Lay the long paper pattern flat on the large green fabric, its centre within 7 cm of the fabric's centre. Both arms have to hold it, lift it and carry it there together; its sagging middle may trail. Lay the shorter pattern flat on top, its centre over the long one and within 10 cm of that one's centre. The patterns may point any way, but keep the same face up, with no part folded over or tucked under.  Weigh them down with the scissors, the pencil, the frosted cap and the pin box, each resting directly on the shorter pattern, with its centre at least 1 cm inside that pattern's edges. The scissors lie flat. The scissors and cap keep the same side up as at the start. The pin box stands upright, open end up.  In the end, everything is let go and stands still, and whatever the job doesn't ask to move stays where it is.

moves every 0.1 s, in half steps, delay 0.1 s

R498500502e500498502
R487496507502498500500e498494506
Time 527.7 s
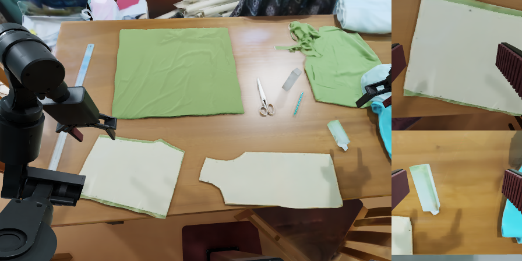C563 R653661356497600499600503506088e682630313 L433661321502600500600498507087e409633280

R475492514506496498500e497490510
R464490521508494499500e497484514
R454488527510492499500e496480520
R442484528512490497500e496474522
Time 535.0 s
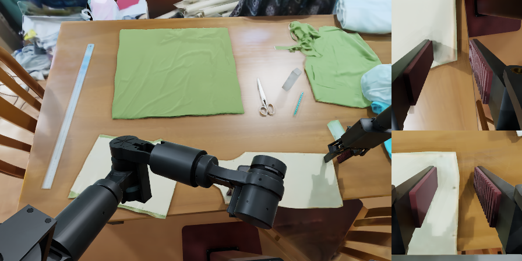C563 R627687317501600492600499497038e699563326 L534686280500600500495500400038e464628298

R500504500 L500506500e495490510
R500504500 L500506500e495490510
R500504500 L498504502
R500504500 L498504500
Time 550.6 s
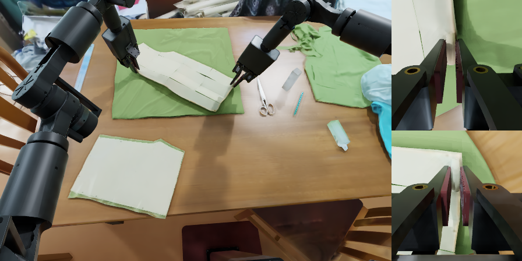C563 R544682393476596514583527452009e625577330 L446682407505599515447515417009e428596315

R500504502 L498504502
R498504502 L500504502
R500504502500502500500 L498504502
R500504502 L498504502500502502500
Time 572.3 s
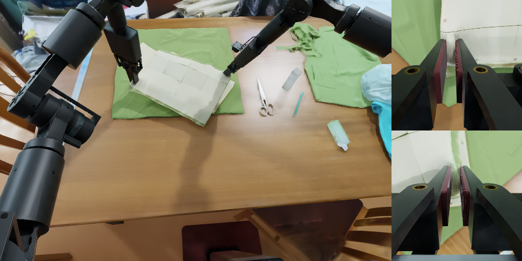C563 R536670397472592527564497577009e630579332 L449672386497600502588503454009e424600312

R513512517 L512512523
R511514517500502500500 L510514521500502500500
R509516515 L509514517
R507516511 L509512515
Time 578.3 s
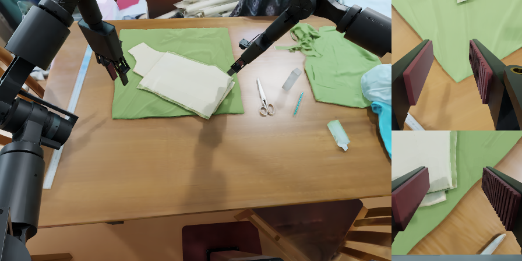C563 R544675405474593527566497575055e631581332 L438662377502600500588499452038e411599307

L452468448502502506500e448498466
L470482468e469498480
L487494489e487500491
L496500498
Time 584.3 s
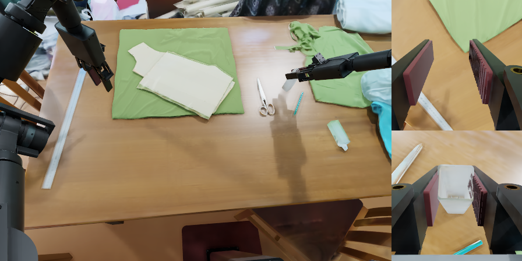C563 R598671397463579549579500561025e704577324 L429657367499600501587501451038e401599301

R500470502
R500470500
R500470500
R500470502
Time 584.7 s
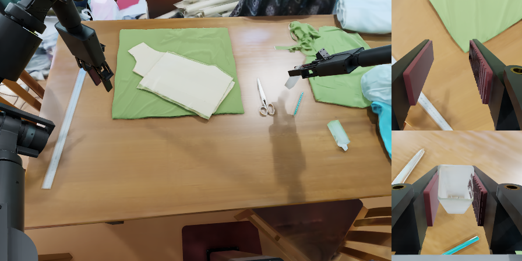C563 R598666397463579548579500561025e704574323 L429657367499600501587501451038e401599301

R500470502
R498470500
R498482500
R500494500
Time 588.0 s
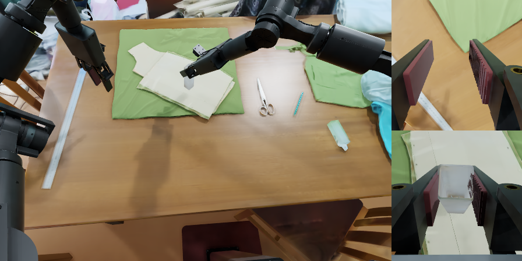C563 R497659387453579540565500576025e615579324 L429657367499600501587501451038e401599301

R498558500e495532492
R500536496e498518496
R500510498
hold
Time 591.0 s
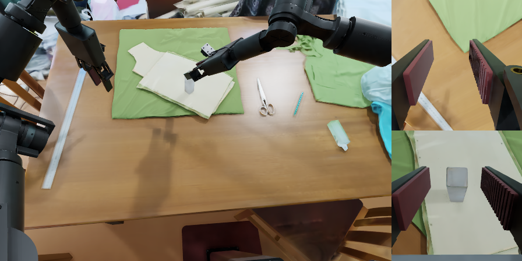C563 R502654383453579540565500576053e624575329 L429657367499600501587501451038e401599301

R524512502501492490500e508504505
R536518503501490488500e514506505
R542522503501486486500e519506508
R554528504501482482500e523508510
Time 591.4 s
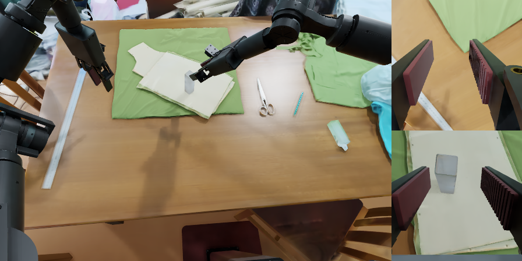C563 R508656383457581539559493580053e626575330 L429657367499600501587501451038e401599301

R562530503500480480500e527510510
R568530499500478480500e529512510
R574532498500476478500e533512511
R579532496498472476500e533512511
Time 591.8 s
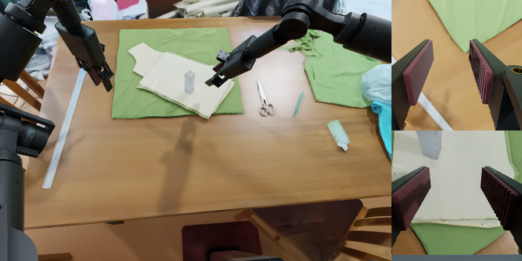C563 R521662383464587532542484589053e632577332 L429657367499600501587501451038e401599301

R581532492496470478500e535512509
R583530488496468480500e541512509
R583528486496466480500e541510509
R583524484493466481500e540510507
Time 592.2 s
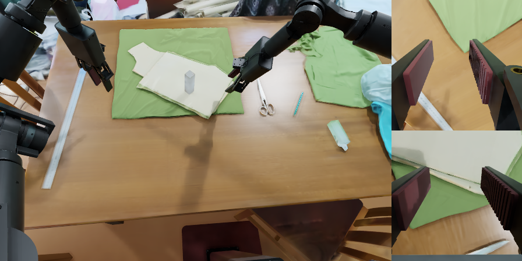C563 R539669381473594523515481597053e639580334 L429657367499600501587501451038e401599301

R582522482493468483500e540510507
R580518482493468485500e538510505
R576516480493466485500e534508505
R570512481493470487500e530508502
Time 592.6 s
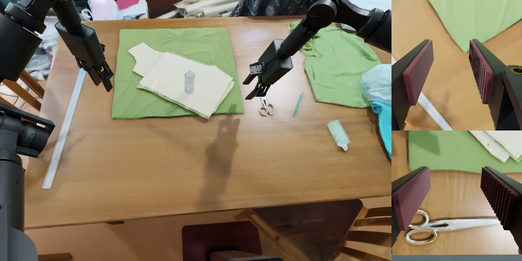C563 R555673377481597512486485598053e647582336 L429657367499600501587501451038e401599301

R562510481493472489500e528508502
R554508482493474491500e526506502
R545506483492478495500e522504502
R537504487494484496500e520502502
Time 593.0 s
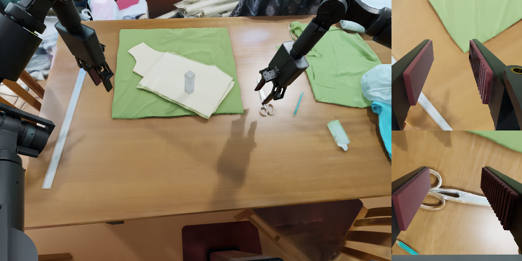C563 R568675373486599503463492593053e652583336 L429657367499600501587501451038e401599301

R529502492496488496500e514502501
R514500495498492498500e508502501
R504500496e506502500
hold
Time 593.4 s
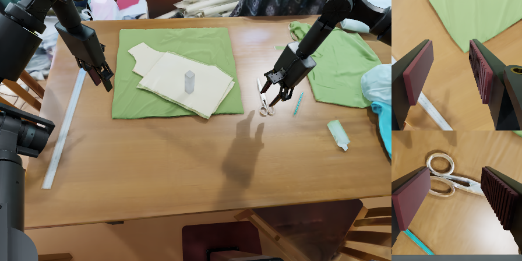C563 R572675371488599500456495590053e655583336 L429657367499600501587501451038e401599301

hold
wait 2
R504502500e504502500
R510504497498494500500e508502501
R523506494496488498500e512504499
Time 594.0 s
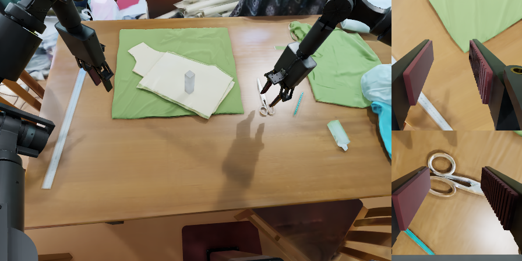C563 R573675371488599500456495590053e655584336 L429657367499600501587501451038e401599301

R533508489496484498500e516506499
R543510485494480496500e522508500
R554512482492474495500e524508498
R558512478490470497500e528510498
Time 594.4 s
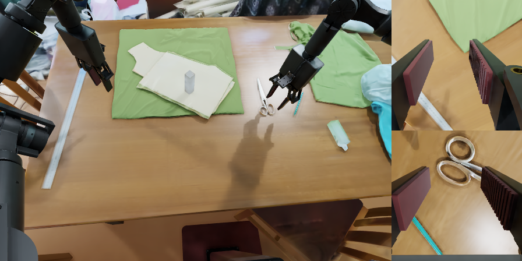C563 R581677368491599494442500581053e659585336 L429657367499600501587501451038e401599301

R564512475488466497500e530510496
R570510473488464497500e532510496
R575508470488464497500e537510495
R577506468486462499500e539510495
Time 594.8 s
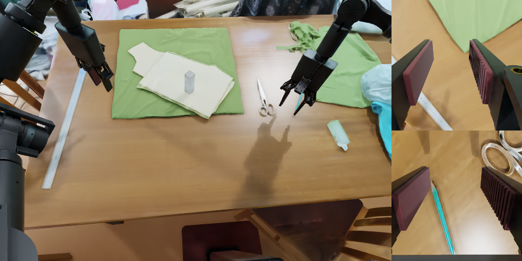C563 R594680362497599484422507562053e666587335 L429657367499600501587501451038e401599301

R577506466484460501500e539510493
R577504466484460503500e539510493
R577500464484460503500e541508491
R575496464484462505500e539506491
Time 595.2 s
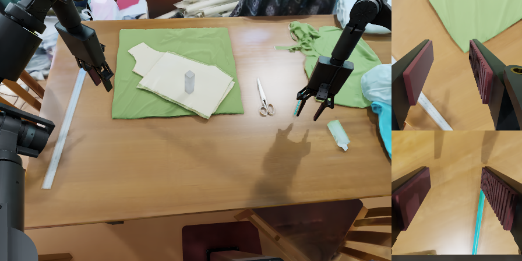C563 R610680355502596473406511532053e673589334 L429657367499600501587501451038e401599301

R571494465483464507500e539506491
R567494467485466507500e535504491
R563494469485468507500e533502491
R558492470485470507500e529502492
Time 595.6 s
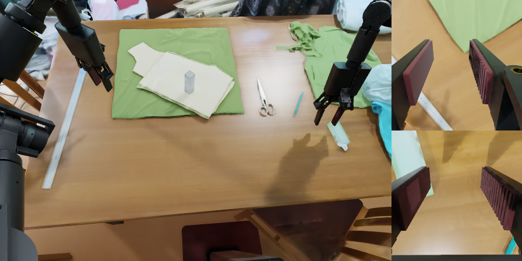C563 R623679348506593464401509506053e680590332 L429657367499600501587501451038e401599301

R550490474487474507500e525502492
R542490479489478507500e521502494
R533494483492484505500e516500495
R523496486494490504500e510500497
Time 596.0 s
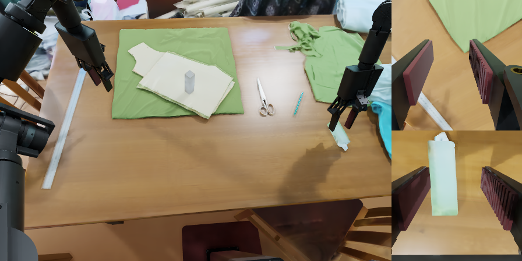C563 R635677342510589456402502482053e685590330 L429657367499600501587501451038e401599301

R513496493496494502500e504500498
R504498498e500500500
hold
hold
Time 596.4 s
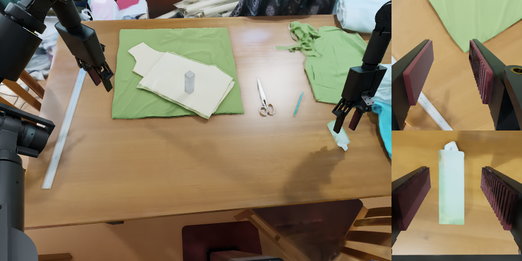C563 R637677341510588454402500478053e687591330 L429657367499600501587501451038e401599301

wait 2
R506512500
R510522503500498500500
R508518501
R504520500
R502526500
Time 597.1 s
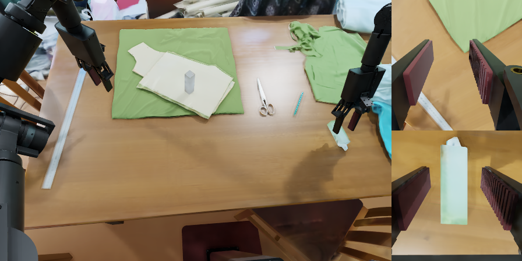C563 R638679341510588454403500478053e687592330 L429657367499600501587501451038e401599301

R500528500
R500528500
R500526498
R500514498500498500495
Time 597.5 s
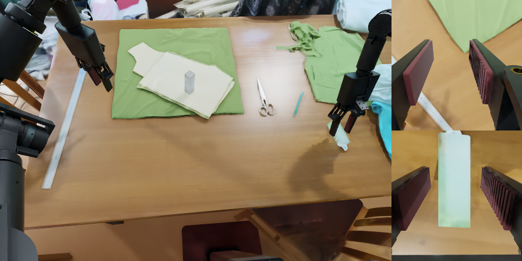C563 R638685342510588454403500478053e686594329 L429657367499600501587501451038e401599301

R500504500500498500495
R500502500500500500492
R500500500500500500492
R502500500500500500492
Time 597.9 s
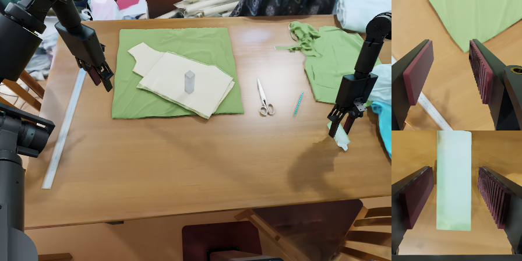C563 R638686341510588454403500477045e686595329 L429657367499600501587501451038e401599301

R500500500500500500492
R500500500500500500492
R500500500500500500492
R500500500500500500492
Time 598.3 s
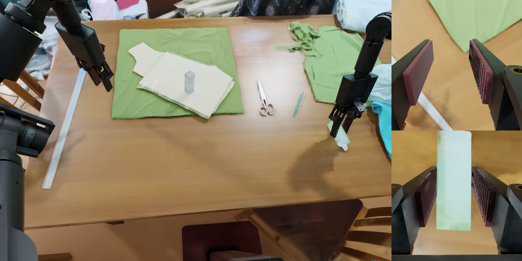C563 R638686341510588454403500477032e686595329 L429657367499600501587501451038e401599301

R500500500500500500492
R500500500500500500495
R500500500500500500495
R500490500500500500506
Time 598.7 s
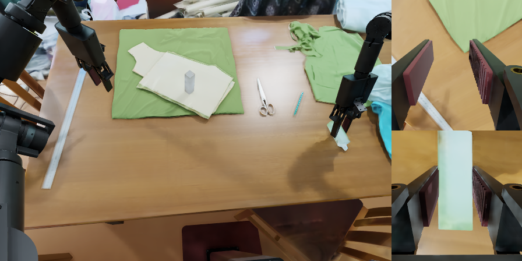C563 R638686341510588454403500477030e686594329 L429657367499600501587501451038e401599301

R500478500
R500472500
R500472500
R500472502
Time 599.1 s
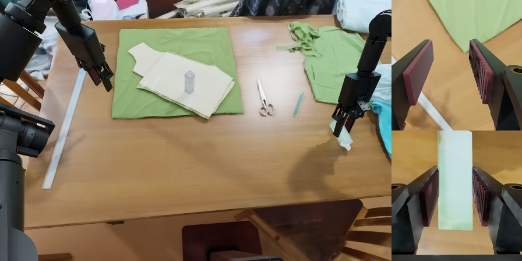C563 R639683341511588454403500477030e687593329 L429657367499600501587501451038e401599301

R500472502
R500470500
R500470500
R500484502
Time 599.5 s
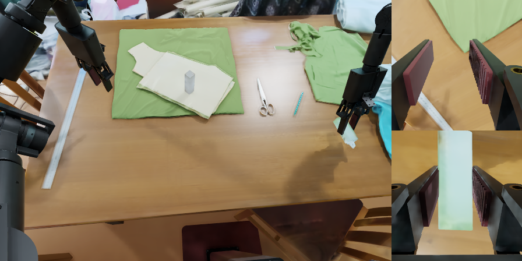C563 R639678341511588454403500477030e688591330 L429657367499600501587501451038e401599301

R500496502
hold
hold
R492500503502502500500e496502502
R473504518506506500500e486508503
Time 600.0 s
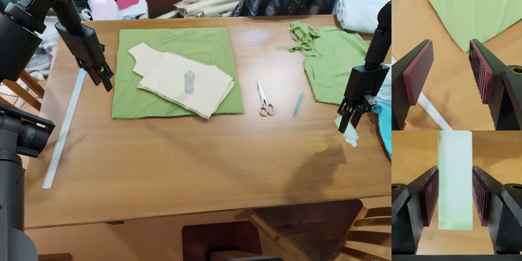C563 R639676341511588454403500477030e687590330 L429657367499600501587501451038e401599301

R447510536512512501500e471516506
R418512550518518503500e457524509
R393512562522524506500e443532510
R370508572523530508500e431536509
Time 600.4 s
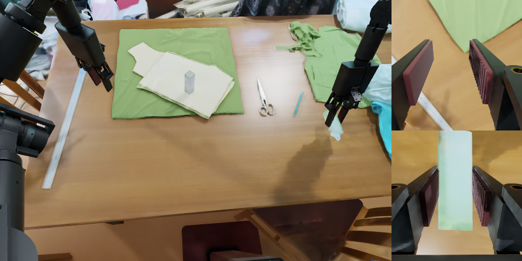C563 R627678349506592462401502489030e680594331 L429657367499600501587501451038e401599301

R350500577525536512500e417538506
R336492578523542514500e410538501
R328484575519548517500e398536496
R324478567515554519500e394536490
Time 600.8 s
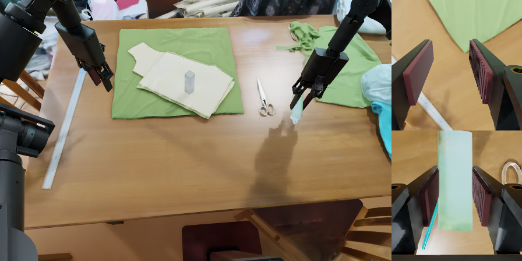C563 R595678366490598480402494519030e663601332 L429657367499600501587501451038e401599301

R325474559510558521500e389534481
R330470547504558522500e388528475
R341472534498558522500e388522469
R352476523492560521500e389516461
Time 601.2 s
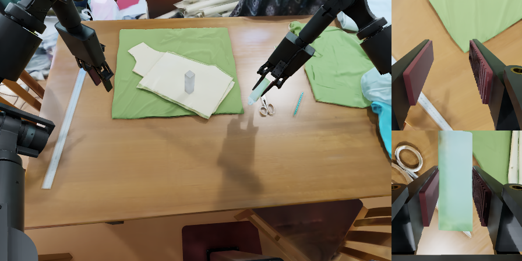C563 R560672379471596496423479560030e641608328 L429657367499600501587501451038e401599301

R365484508486558519500e393512458
R376492492481554517500e397504454
R389500479479550514500e406500451
R400506468477546512500e416500449
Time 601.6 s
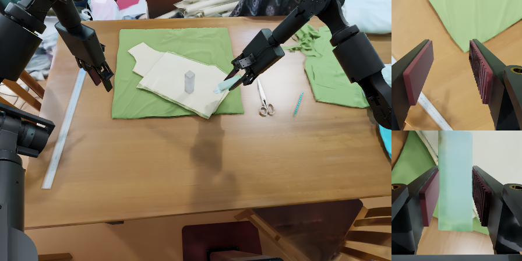C563 R534670381459591503460479589030e620610319 L429657367499600501587501451038e401599301

R415512461477540508500e426496450
R427516456479534506500e437494455
R437516455482528505500e449494460
R451516458484520503500e458492467
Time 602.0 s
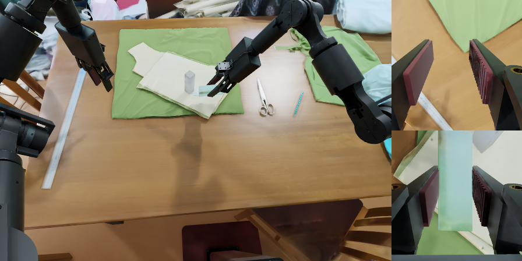C563 R517672374454589502489492599030e605609310 L429657367499600501587501451038e401599301

R466512467488514501500e470492476
R479506480494508502500e483496487
R490502493e494498494
hold
